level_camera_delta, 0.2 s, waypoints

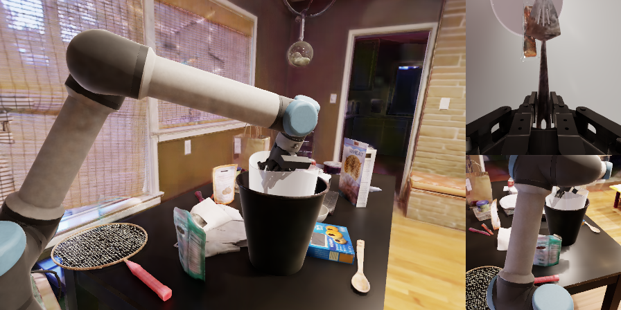R 126 280 833, -25 89 37, -93 -12 -34, 16. Camera 523, 1 22 98, 100 -3 0

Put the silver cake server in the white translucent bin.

R499502501500500500485
